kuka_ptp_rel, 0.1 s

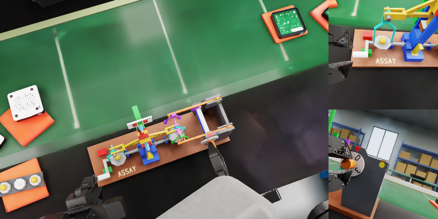R joints 27 -25 51 -99 -93 -61 29, 294 -162 111, 100 1 1, 1 -33 -94, 20. L joints -38 76 -86 -145 6 57 -4, 302 200 76, 45 -25 -86, -89 -1 -46, 26. Camera 153 38 1142, 28 -9 -96, -32 -95 0

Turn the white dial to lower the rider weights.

R: PTP_REL {A1 0.68, A2 -0.40, A3 -1.05, A4 -1.60, A5 -4.38, A6 2.84, A7 3.14}
R: GRIP(5.3)
L: GRIP(26.4)
